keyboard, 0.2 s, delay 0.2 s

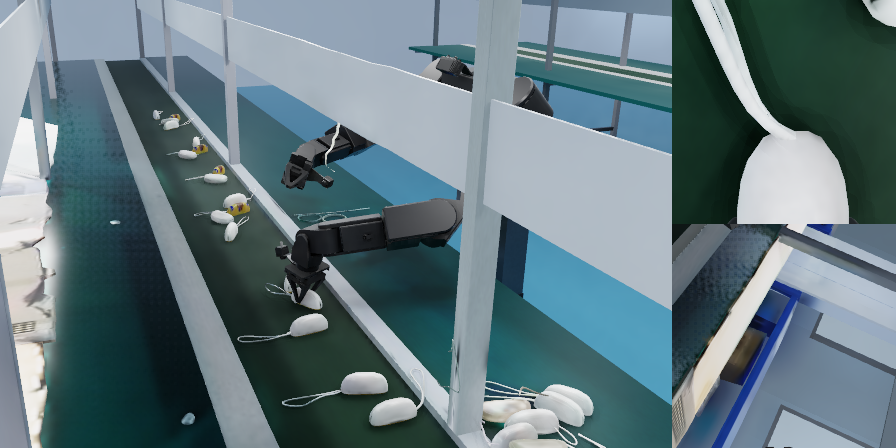R -129 574 1888, -23 21 -95, 31 -91 -28, 3. L -84 789 1624, -15 98 12, 66 1 75, 29. Camera 808, 0 34 94, 100 0 0

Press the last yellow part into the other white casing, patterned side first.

L> r1 s1 z13
